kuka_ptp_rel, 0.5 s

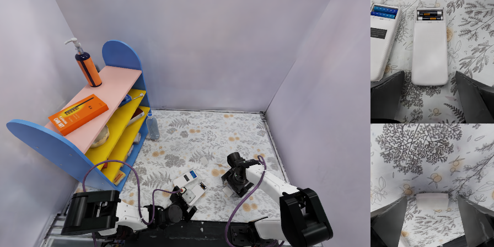R joints 18 83 42 -46 8 68, 200 -232 17, 10 -12 -99, -77 -64 0, 74. L joints -81 90 20 40 -32 -18, 132 -12 22, 64 -63 -44, -71 -71 0, 77. Camera -75 8 859, 64 1 -77, 4 -100 1

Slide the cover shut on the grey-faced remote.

R: PTP_REL {A1 -0.25, A2 0.53, A3 0.36, A4 -0.26, A5 -0.31, A6 -0.20}
R: GRIP(57.8)
L: GRIP(39.7)
